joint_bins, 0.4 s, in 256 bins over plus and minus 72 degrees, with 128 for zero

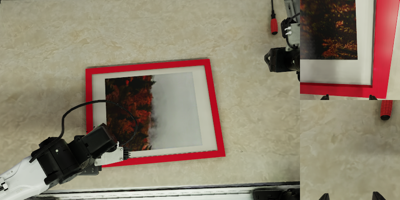R joints 1 101 71 -31 -2 -3, 433 -392 103, 48 3 -88, 6 -100 -1, 50. L joints -56 90 56 -51 -5 35, 166 171 66, 12 -4 -99, -99 2 -12, 43. Camera 141 9 758, 25 -1 -97, -4 -100 0

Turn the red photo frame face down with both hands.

131 120 121 129 128 128 137 118 125 121 131 126 118 121
